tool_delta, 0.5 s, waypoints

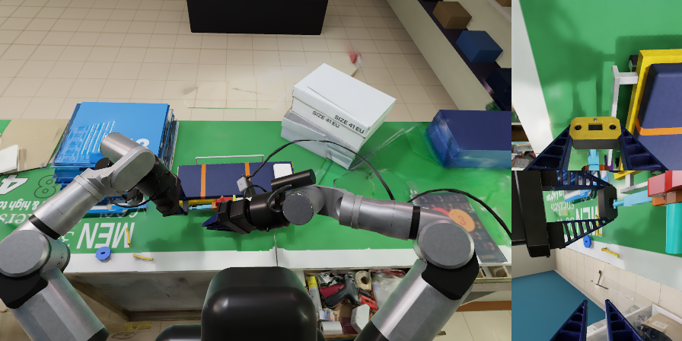R -98 722 345, -83 55 13, 56 83 3, 18. L -182 793 436, 25 97 5, -9 -3 100, 42. Camera 922, 3 81 59, 100 -4 0

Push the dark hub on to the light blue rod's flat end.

R500500500500500500499 L497497500500500498458
